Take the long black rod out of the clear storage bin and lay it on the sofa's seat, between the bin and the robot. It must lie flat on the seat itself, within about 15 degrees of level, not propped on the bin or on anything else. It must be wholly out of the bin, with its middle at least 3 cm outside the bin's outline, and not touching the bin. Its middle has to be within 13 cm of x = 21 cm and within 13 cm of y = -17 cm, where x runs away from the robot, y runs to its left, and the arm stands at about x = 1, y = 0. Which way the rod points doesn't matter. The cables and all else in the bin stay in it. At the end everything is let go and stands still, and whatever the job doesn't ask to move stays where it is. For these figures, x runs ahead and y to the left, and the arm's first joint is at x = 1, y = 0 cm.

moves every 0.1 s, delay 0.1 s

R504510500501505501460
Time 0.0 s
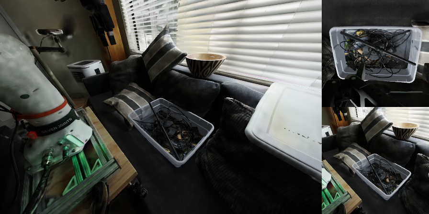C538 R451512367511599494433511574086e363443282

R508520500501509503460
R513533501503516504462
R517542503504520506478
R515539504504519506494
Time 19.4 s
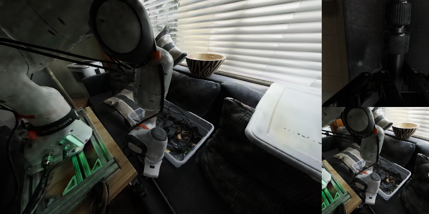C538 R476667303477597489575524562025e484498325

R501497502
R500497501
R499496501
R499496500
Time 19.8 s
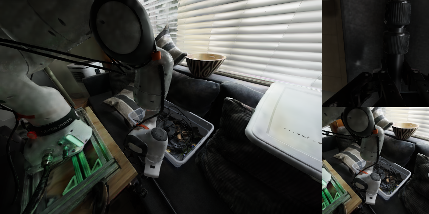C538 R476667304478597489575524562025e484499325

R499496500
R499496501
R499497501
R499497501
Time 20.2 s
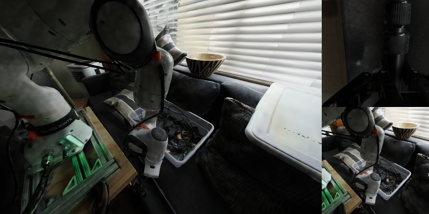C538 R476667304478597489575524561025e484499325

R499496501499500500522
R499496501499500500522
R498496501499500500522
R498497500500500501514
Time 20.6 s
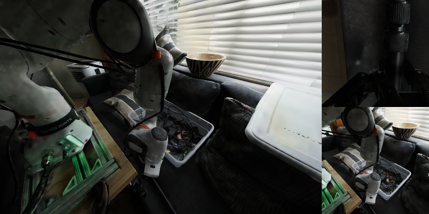C538 R477666304478597489575524561045e484498325

R498494499
R499492499
R501480499
R502470500
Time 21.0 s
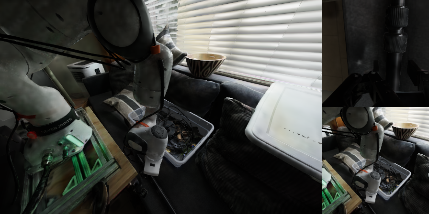C538 R476664305477597490575524561047e483493326

R503454501
R504441502
R504433502
R504429503
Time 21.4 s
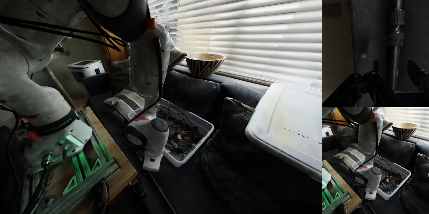C538 R478650306477597490575524561047e479481328

R504428503
R504428503
R504437502
R505446502
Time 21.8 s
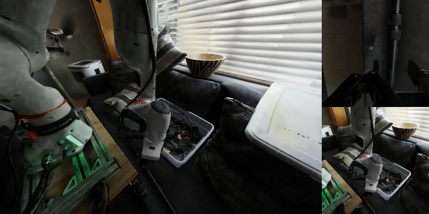C538 R478630307476597490574525562047e470462333

R505462501
R506475499498502498500
R506488496498502498500
R507496494497502499500
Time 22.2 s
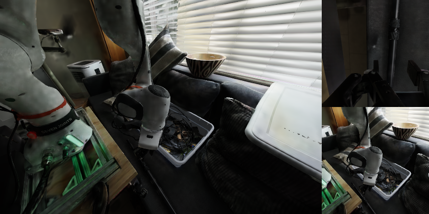C538 R478619309477597491574524563047e461452335

R508501493497502499500
R510502493497501499500
R511502494497501499500
R511502494497501499500
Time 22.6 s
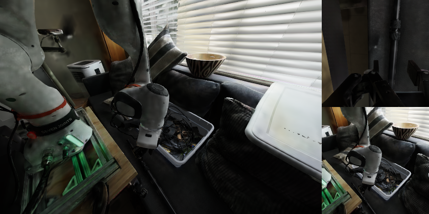C538 R477619309477597491575524562047e460451335

R510503495
R509503496
R507504497
R504504497
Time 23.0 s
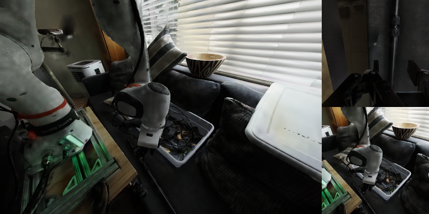C538 R480618308478597489576524561047e460451336

R501504498
R499504498
R499503499
hold
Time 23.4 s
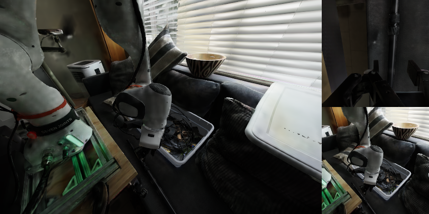C538 R480619307477597488575525561047e461452336

hold
hold
hold
hold
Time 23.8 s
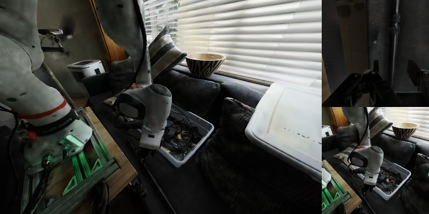C538 R480620307477597488575525561047e461452336

hold
hold
hold
hold
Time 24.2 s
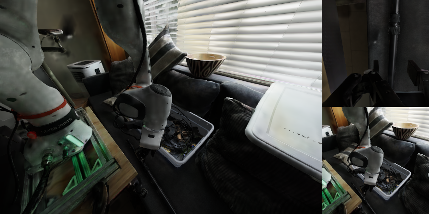C538 R480620307477597488575525561047e461452336

hold
hold
hold
hold
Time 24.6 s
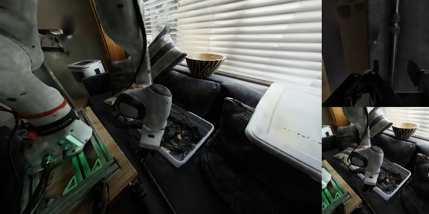C538 R480620307477597488575525561047e461452336

hold
hold
hold
hold
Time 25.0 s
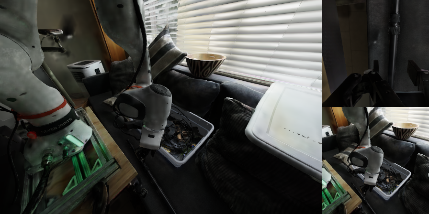C538 R480620307477597488575525561047e461452336

done
